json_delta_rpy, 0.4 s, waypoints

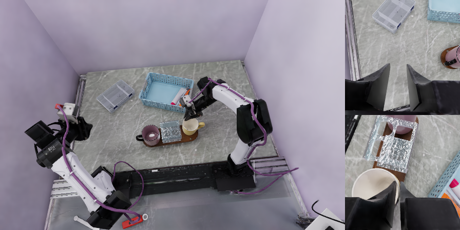R 260 -96 132, -24 80 -55, 95 31 3, 9. L 207 347 261, 85 -21 -48, -23 -97 2, 34. Camera -148 -1 940, 47 -3 -88, -10 -100 -2

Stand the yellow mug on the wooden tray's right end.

{"right": {"position": {"x": -5.7, "y": 3.0, "z": -1.3}, "rotation": {"roll": 1.1, "pitch": 2.5, "yaw": 0.0}, "grip": 0.00}, "left": {"position": {"x": 0.0, "y": 0.0, "z": -0.2}, "grip": 0.39}}
